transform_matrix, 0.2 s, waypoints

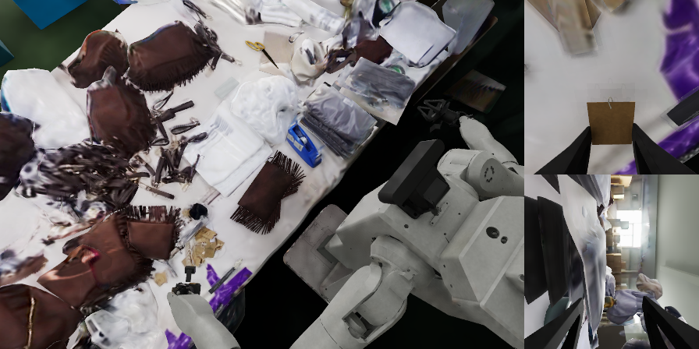R 168 -690 176, 97 24 0, 0 -1 100, 59. L 414 637 40, 0 0 -100, -78 -63 0, 39. Camera 260 341 1421, 19 -21 -96, -75 -66 -1
right matrix: -0.235 0.002 0.972 0.168 0.972 -0.006 0.235 -0.690 0.006 1.000 0.000 0.176; gripper: 0.059
left matrix: 0.631 -0.776 -0.003 0.414 -0.776 -0.631 0.002 0.637 -0.003 0.001 -1.000 0.040; gripper: 0.039

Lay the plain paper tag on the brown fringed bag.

right matrix: -0.235 0.001 0.972 0.168 0.972 -0.006 0.235 -0.690 0.006 1.000 0.000 0.176; gripper: 0.060
left matrix: 0.569 -0.822 -0.006 0.419 -0.822 -0.569 -0.002 0.592 -0.002 0.006 -1.000 0.057; gripper: 0.033
